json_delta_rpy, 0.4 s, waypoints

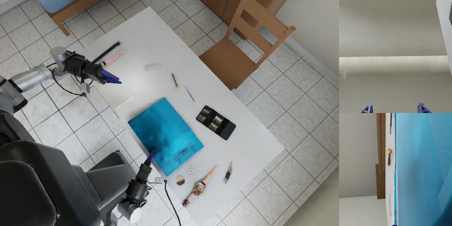R 304 -51 33, 90 41 -12, -11 -5 -99, 5. L 372 281 210, 47 -88 0, -1 0 -100, 36. Camera 355 -120 892, 15 20 -97, 78 -62 -1

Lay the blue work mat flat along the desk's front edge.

{"right": {"position": {"x": -2.2, "y": -2.4, "z": -2.5}, "rotation": {"roll": -3.0, "pitch": 7.4, "yaw": -0.2}, "grip": 0.24}, "left": {"position": {"x": 0.0, "y": 0.1, "z": -0.1}, "grip": 0.36}}
